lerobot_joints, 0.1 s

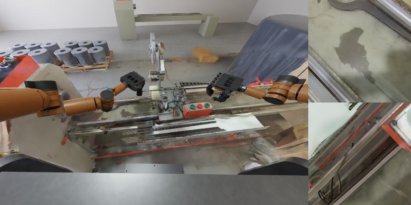R joints 136 -16 17 81 -130 -30 19, 647 -419 294, 2 2 -100, -98 -19 -3, 30, tips -96 -78 145, -90 -107 149, -67 -124 145, -37 -90 42, -19 -109 34. L joints -135 -68 -30 63 -128 26 -95, 739 130 245, -1 3 -100, 100 6 0, 5, tips -97 84 139, -79 90 137, -51 99 131, -36 90 43, -18 109 35. Torso joints 572. Base. Head 0 50. Camera 97 1 853, 65 1 -76, 1 -100 0
{"right_j1.pos": 136.3, "right_j2.pos": -16.2, "right_j3.pos": 16.9, "right_j4.pos": 80.8, "right_j5.pos": -130.4, "right_j6.pos": -29.9, "right_j7.pos": 19.1, "right_grip.pos": 20, "right_thumb_x.pos": -96.4, "right_thumb_y.pos": -78.3, "right_thumb_z.pos": 144.7, "right_index_x.pos": -89.6, "right_index_y.pos": -106.8, "right_index_z.pos": 148.5, "right_middle_x.pos": -66.7, "right_middle_y.pos": -124.4, "right_middle_z.pos": 145.2, "right_ring_x.pos": -37.4, "right_ring_y.pos": -90.4, "right_ring_z.pos": 42.3, "right_little_x.pos": -19.1, "right_little_y.pos": -109.3, "right_little_z.pos": 34.3, "left_j1.pos": -134.6, "left_j2.pos": -68.4, "left_j3.pos": -30.2, "left_j4.pos": 62.7, "left_j5.pos": -128.0, "left_j6.pos": 26.1, "left_j7.pos": -95.1, "left_grip.pos": 4, "left_thumb_x.pos": -97.4, "left_thumb_y.pos": 83.9, "left_thumb_z.pos": 138.5, "left_index_x.pos": -78.8, "left_index_y.pos": 89.9, "left_index_z.pos": 136.6, "left_middle_x.pos": -50.7, "left_middle_y.pos": 98.7, "left_middle_z.pos": 131.2, "left_ring_x.pos": -36.5, "left_ring_y.pos": 90.3, "left_ring_z.pos": 43.4, "left_little_x.pos": -18.1, "left_little_y.pos": 108.9, "left_little_z.pos": 35.5, "t1.pos": 571.6, "forward.pos": 0.0, "left.pos": 0.0, "turn_left.pos": 0.0, "pan.pos": 0.1, "tilt.pos": 50.0}

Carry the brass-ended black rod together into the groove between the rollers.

{"right_j1.pos": 132.9, "right_j2.pos": -16.0, "right_j3.pos": 16.9, "right_j4.pos": 81.7, "right_j5.pos": -129.0, "right_j6.pos": -31.2, "right_j7.pos": 16.4, "right_grip.pos": 20, "right_thumb_x.pos": -96.3, "right_thumb_y.pos": -78.6, "right_thumb_z.pos": 144.4, "right_index_x.pos": -89.5, "right_index_y.pos": -106.7, "right_index_z.pos": 148.5, "right_middle_x.pos": -66.7, "right_middle_y.pos": -124.4, "right_middle_z.pos": 145.2, "right_ring_x.pos": -37.7, "right_ring_y.pos": -90.7, "right_ring_z.pos": 41.8, "right_little_x.pos": -19.1, "right_little_y.pos": -109.4, "right_little_z.pos": 34.3, "left_j1.pos": -134.6, "left_j2.pos": -68.4, "left_j3.pos": -30.2, "left_j4.pos": 62.7, "left_j5.pos": -128.0, "left_j6.pos": 26.1, "left_j7.pos": -95.1, "left_grip.pos": 3, "left_thumb_x.pos": -97.3, "left_thumb_y.pos": 84.3, "left_thumb_z.pos": 138.0, "left_index_x.pos": -78.8, "left_index_y.pos": 90.0, "left_index_z.pos": 136.6, "left_middle_x.pos": -51.0, "left_middle_y.pos": 99.2, "left_middle_z.pos": 131.5, "left_ring_x.pos": -36.8, "left_ring_y.pos": 90.6, "left_ring_z.pos": 42.9, "left_little_x.pos": -18.1, "left_little_y.pos": 109.0, "left_little_z.pos": 35.4, "t1.pos": 571.6, "forward.pos": 0.0, "left.pos": 0.0, "turn_left.pos": -0.2, "pan.pos": 0.0, "tilt.pos": 49.8}
